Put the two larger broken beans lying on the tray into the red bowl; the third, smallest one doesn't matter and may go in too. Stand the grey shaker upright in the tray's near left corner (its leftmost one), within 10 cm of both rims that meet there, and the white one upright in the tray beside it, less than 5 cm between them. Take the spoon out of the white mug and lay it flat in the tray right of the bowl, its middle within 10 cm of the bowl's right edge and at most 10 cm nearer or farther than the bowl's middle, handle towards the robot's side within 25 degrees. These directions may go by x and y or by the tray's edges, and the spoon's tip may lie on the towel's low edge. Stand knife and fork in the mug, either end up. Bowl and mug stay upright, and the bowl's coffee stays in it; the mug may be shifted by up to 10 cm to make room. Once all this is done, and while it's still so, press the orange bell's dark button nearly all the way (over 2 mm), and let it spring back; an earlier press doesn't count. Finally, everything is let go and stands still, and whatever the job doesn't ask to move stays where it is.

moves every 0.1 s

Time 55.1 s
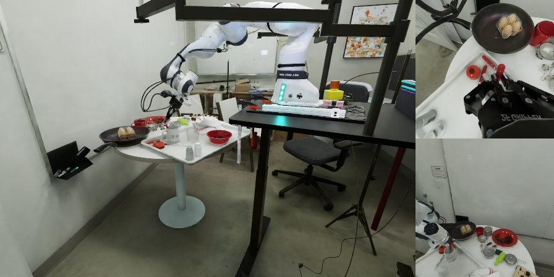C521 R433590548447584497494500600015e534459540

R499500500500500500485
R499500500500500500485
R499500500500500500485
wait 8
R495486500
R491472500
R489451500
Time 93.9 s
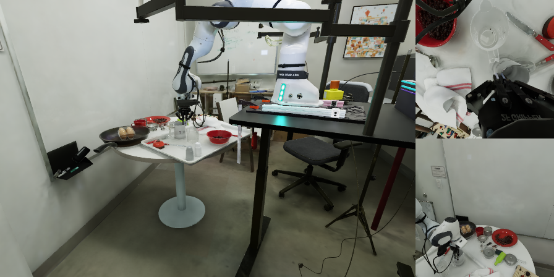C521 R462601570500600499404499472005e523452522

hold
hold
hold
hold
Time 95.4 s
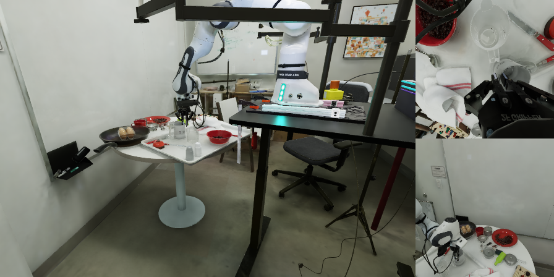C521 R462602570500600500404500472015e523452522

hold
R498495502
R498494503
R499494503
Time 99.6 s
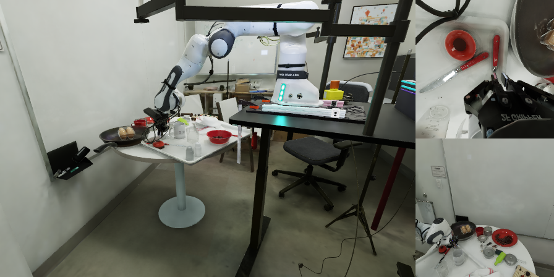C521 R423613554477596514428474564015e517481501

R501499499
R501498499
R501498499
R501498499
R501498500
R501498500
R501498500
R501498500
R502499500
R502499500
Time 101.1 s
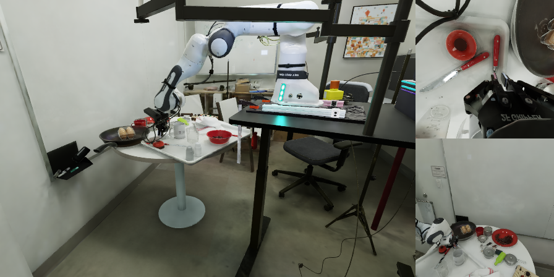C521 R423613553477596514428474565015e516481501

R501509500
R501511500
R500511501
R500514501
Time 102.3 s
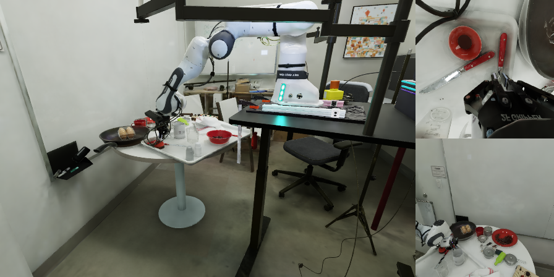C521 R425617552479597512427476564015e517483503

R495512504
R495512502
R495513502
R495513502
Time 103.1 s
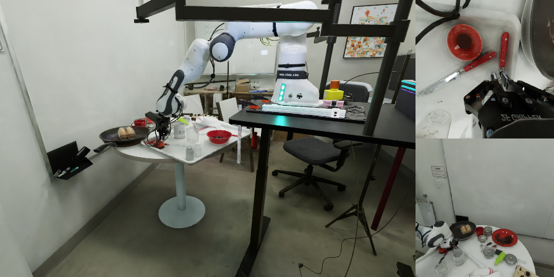C521 R425619552478597512427476564015e518486503

R495509503
R496509503
R496508503
R496507503
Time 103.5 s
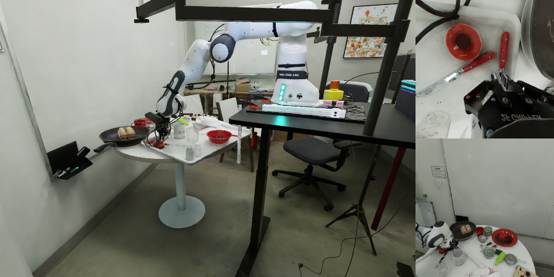C521 R425619552478597512427475564015e518487504

R500500500500500500500
hold
R500499500
R501498499
R501497499
R502497499
R502496499
R502496499
R502495499
R501493499
R500493501
R498493502
R497493503
R495493504
R495493503
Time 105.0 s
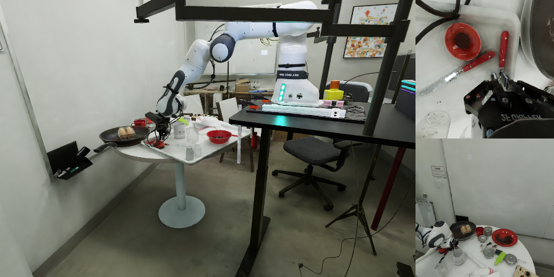C521 R425619553478597513428475565015e518487504

R495493502
R495494501
R494495500
R494496499
R494497499
R494497499
R494498499
R494498499
R494498499e502502506
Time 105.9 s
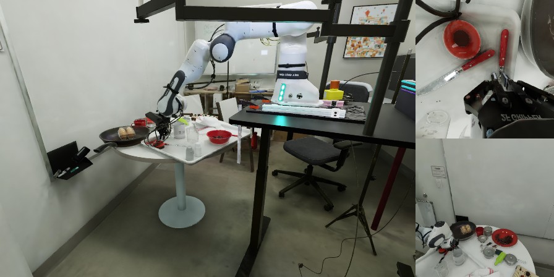C521 R425619554479597513427476564015e519487504

R494498499e502502506
R494498499
R495498499
R496498498
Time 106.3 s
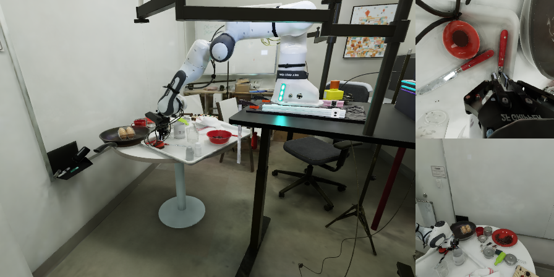C521 R424619554478597512427476564015e519487506

R497499498
hold
hold
hold
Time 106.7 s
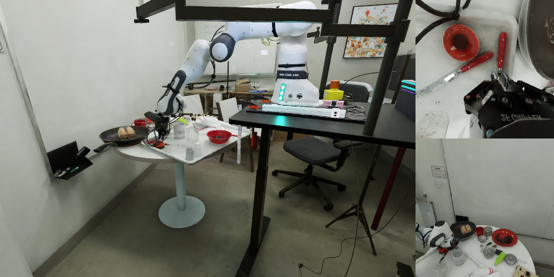C521 R424619553478597512427475564015e519487506

hold
R500501501
R499501502
R499501502
R499502502
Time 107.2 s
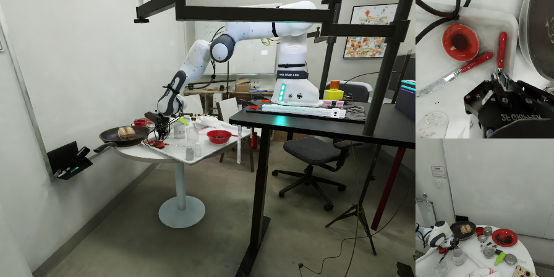C521 R424619553478597512427476564015e519487506

R499502502
R499503501
R499503501
R499503501
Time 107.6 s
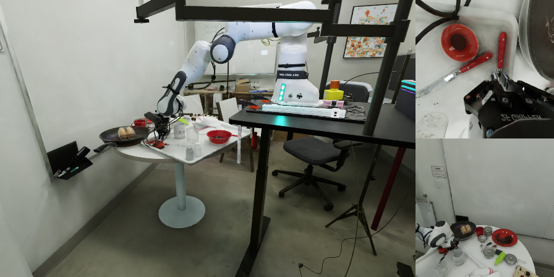C521 R423620553478597512427476564015e520489506

R500503501
R501504501
R501505501
R501506501
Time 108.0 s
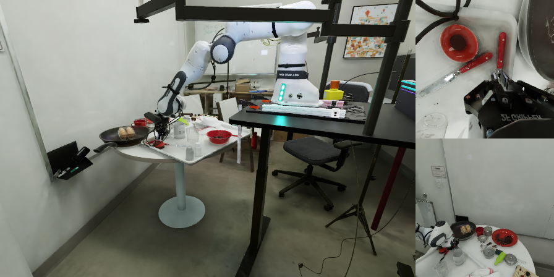C521 R423620553478597512427476565015e520489506

R501506502
R500500500500500500500
hold
hold
hold
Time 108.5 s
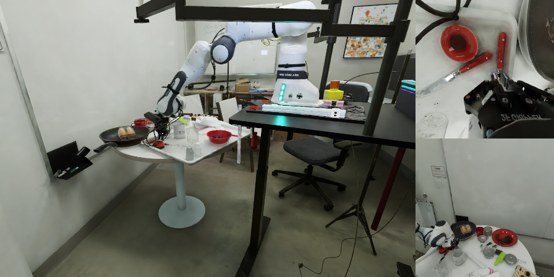C521 R423620553478597511427476565015e520489506

R500500500500500500485
R500500500500500500485
R500500500500500500487
R500500500500500500491
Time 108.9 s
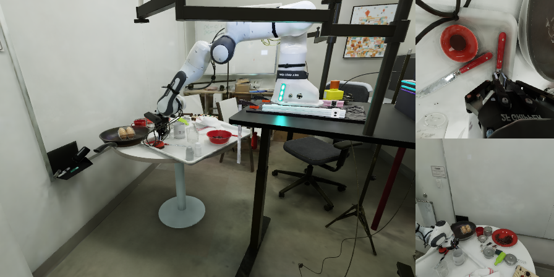C521 R423620553478597511427476565009e520489506

R500500500500500500491
R500500500500500500491
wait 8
R501490500
R501480499
R502468499
R503457498
R504446496494500504491
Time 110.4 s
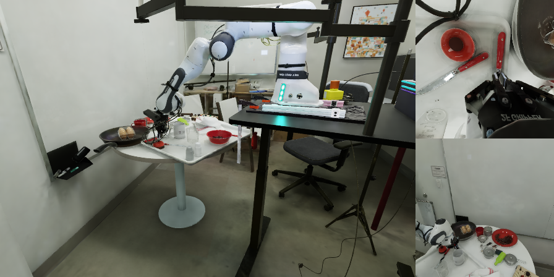C521 R421614554477597512428475565009e519483508

R505437494488499507491
R508424492478499514491
R511412490470498518491
R513409490468498520491
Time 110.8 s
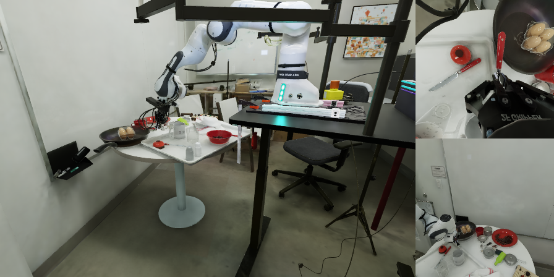C521 R420598556463593493434480573009e521467520

R515410489470496521491
R531432491471496520491
R545454492472495519491
R556477498474496519491
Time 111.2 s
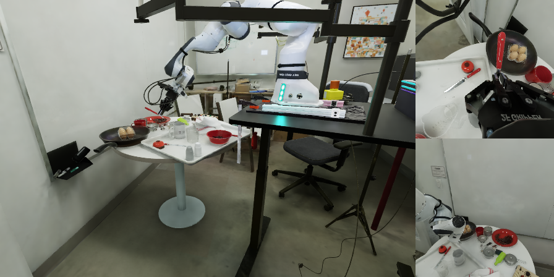C521 R426579560445576467438489578009e538455543

R560489503475497519491
R549494502479497516491
R536496499483498514491
R520495494489498511491
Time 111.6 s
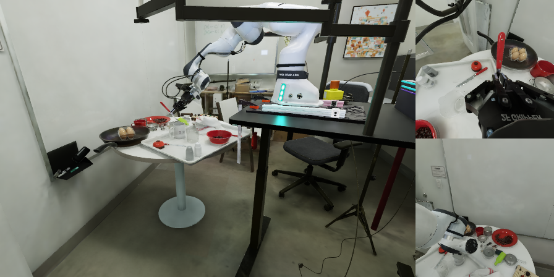C521 R443579565435558451439498579009e557458557

R509494490492498508491
R502493489495498506491
R500493491497499504491
R498493493499499503491
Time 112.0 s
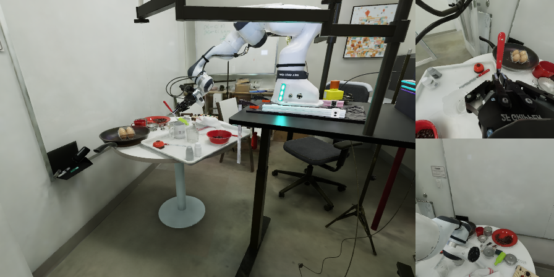C521 R446579564432552448439500579009e561461560

R498493494500499503491
R498493494500499503491
R498494494
R498494494
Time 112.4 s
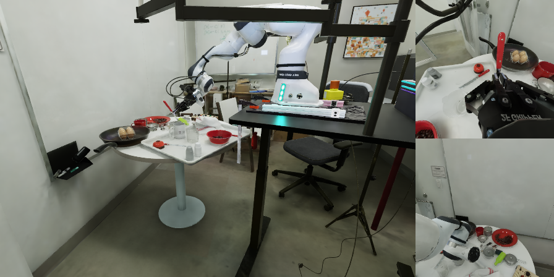C521 R446579564432551448439499579009e561461560

R498494494
R499495494
R501497495
R502498496
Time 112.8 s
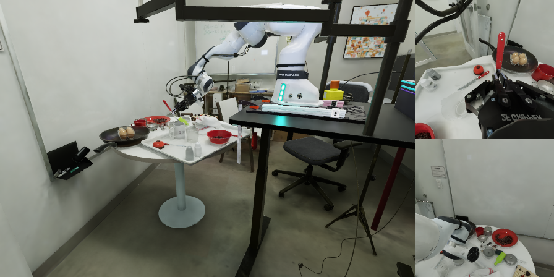C521 R445578563431550447438498579009e561461560

R503499497
R503499499
R502499499
hold
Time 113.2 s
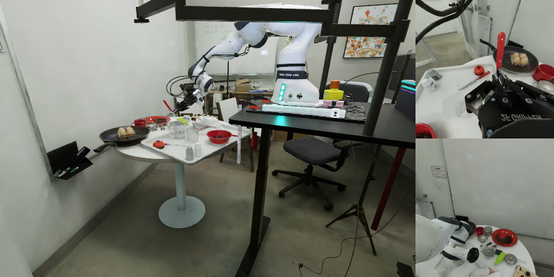C521 R445578563431549447438498578009e562462560

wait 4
R502512502
R504524503
R506539505
R506552506501500499491
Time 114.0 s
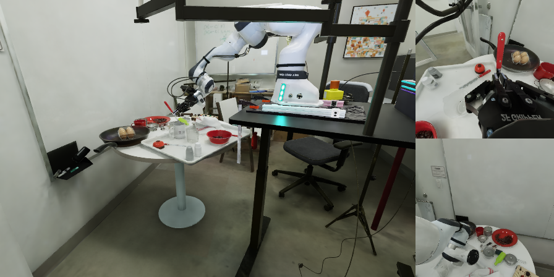C521 R447582563431550447438498579009e562463560

R502552506
R499547505
R496537504
R496530504e483526489
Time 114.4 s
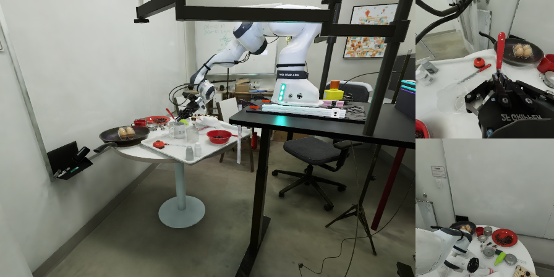C521 R449592564431550448439498579009e561471559

R497524504e483520489
R497520504
R495515503
R495512502
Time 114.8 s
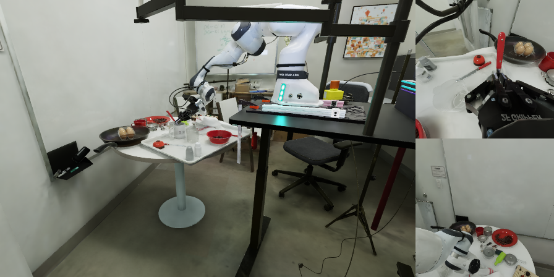C521 R449595564431551448439498579009e558473558

R496511501
R498511500
R498511500
R498510500
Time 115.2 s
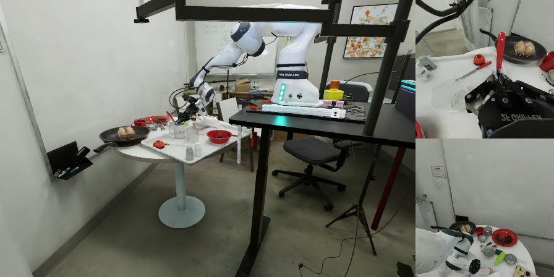C521 R448596564432551447438498578009e558474557

R497507501
R498503502
R499500502
R500498502
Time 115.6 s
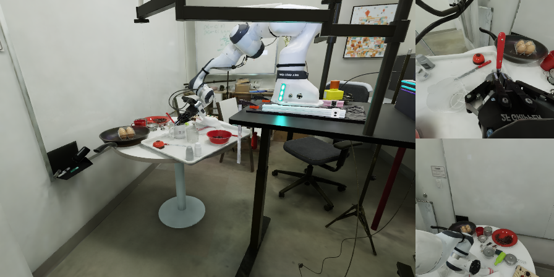C521 R448598564432550447438498578009e557476556

R501498501
R501498500
R502499499
R502499499
R502499499
R501499499
R501499498
R501499499
R501499499
R501499499
R501499499
R501499499
R501498499
R501498499
R501498500
R501498500
R501498501
R501498501
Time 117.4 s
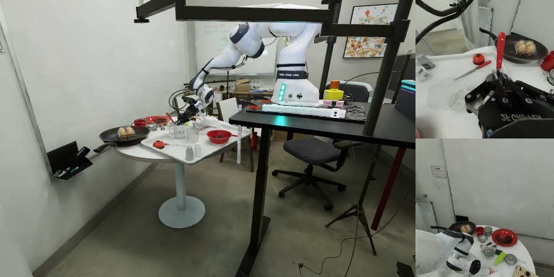C521 R448598564432550447438498578009e557476556

hold
hold
hold
hold
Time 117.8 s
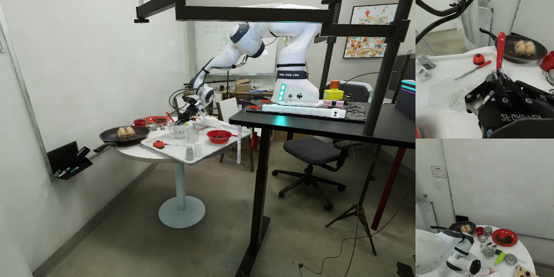C521 R448597564432550447438498578009e557476557

hold
hold
R499501500500500499514
R499501500500500499514
R499501500500500499514
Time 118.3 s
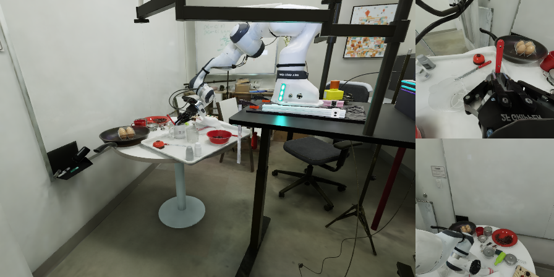C521 R448597564432550447438498578020e557476557

R499501500500500499506
hold
hold
hold
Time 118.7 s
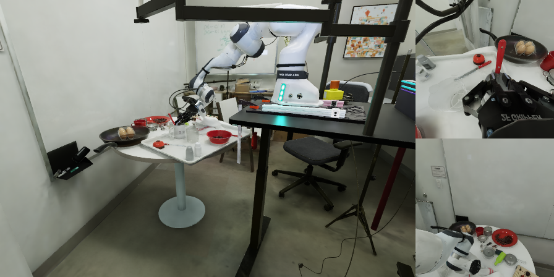C521 R448597564432550447438498578023e557476557

hold
hold
hold
hold
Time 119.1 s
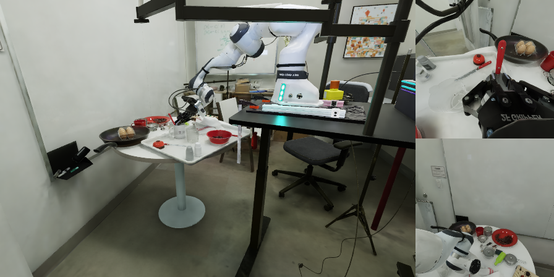C521 R448597564432550447438499578023e557475557

R501501502
R501501502
R507491507
R513480511
R513466508501503497500
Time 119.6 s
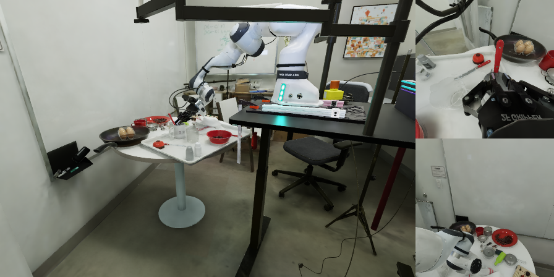C521 R449596567432552448438498579023e557472557

R514455502501506493500
R506439484502515484500
R497425466504522476500
R490430442505525469500e468389459
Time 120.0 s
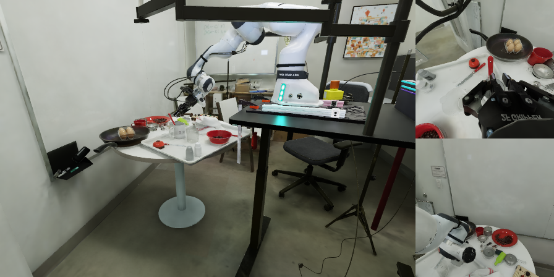C521 R446581567432562461454505588023e555455555

R489441425506526465500e447396434
R491475424507526463500
R493504432507525465500
R497514456506519475500
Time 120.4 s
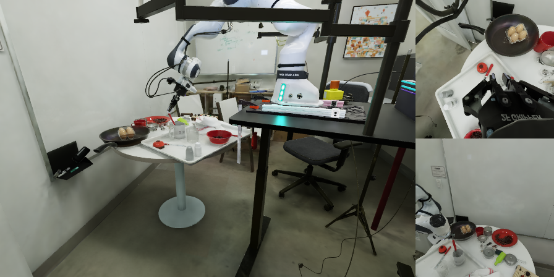C521 R440573545451585481481511598023e537434534

R499537472505519478500
R502538488503515484500
R502554493502517481500
R497552491501513484500
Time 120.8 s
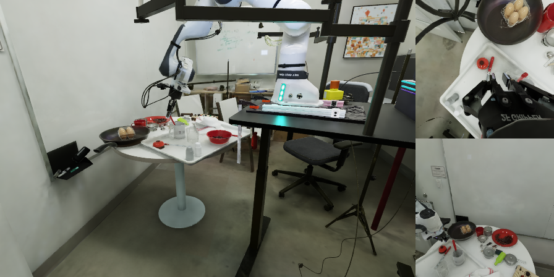C521 R441580541466594494502507600023e523435512

R493564485502515481500
R492557484502510485500
R492569480503513481500
R494569483502510483500
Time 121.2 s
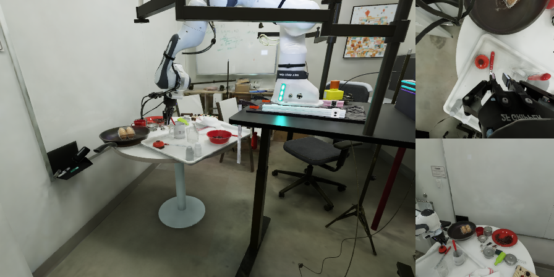C521 R438591536481598500519504598023e516446495

R496570488502509484500
R498562493501504489500
R501555496500501493500
R504544499499499496500e499544500
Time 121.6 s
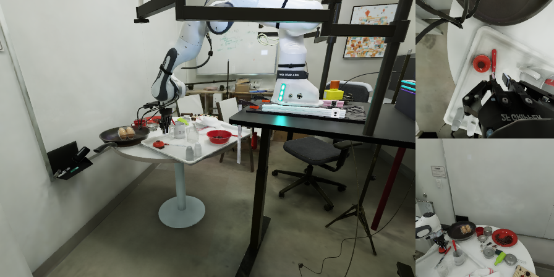C521 R436603535490599505527498596023e513460487

R505536499498498497500e500534501
R505528496497497497500
R505524491497497497500
R506522490496497497500
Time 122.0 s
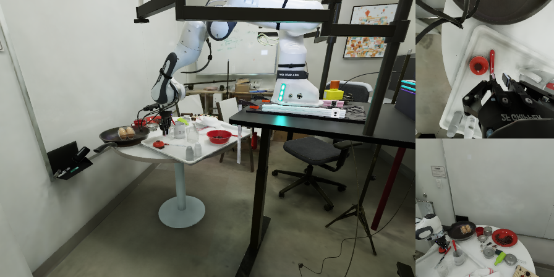C521 R436605536491599506527497596023e513464486

R507522490496497497500
R508522490496498498500
R509523491496498498500
R508520493497498498500
